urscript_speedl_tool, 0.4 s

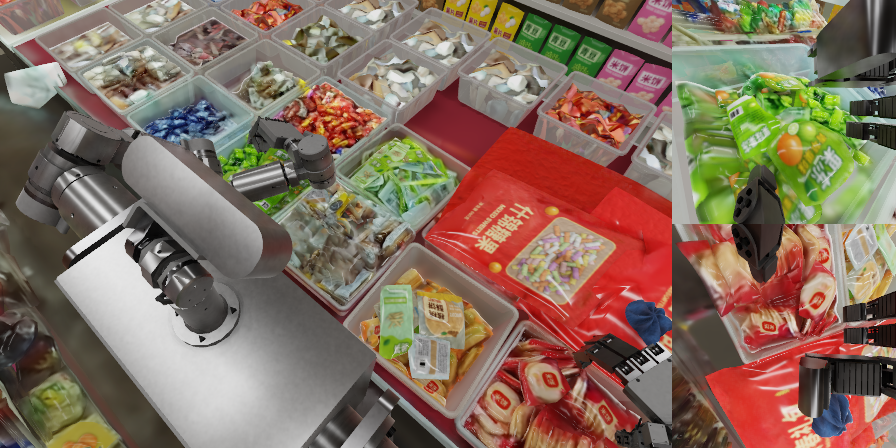R 489 759 127, -1 100 -2, -8 -2 -100, 103, tips -59 -38 150, -92 -154 147, -69 -176 144, -6 -90 65. L -181 870 787, -20 96 -22, -80 -3 59, 117, tips -61 52 145, -89 182 129, -68 209 124, -11 105 33. Camera 1009, 0 84 54, 100 0 0

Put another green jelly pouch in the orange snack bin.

speedl(in_tool([0.000, 0.000, 0.000, 0.00, 0.00, 0.00]), a=5) # right
rq_move(40) # right
set_thumb([0.000, 0.000, 0.000]) # right
set_index([0.000, 0.000, 0.000]) # right
set_middle([0.000, 0.000, 0.000]) # right
set_ring([0.000, 0.000, 0.000]) # right
speedl(in_tool([-0.012, 0.004, 0.045, 0.00, 0.00, 0.00]), a=5) # left
rq_move(15) # left
set_thumb([0.000, 0.000, 0.000]) # left
set_index([0.000, 0.000, 0.000]) # left
set_middle([0.000, 0.000, 0.000]) # left
set_ring([0.000, 0.000, 0.000]) # left
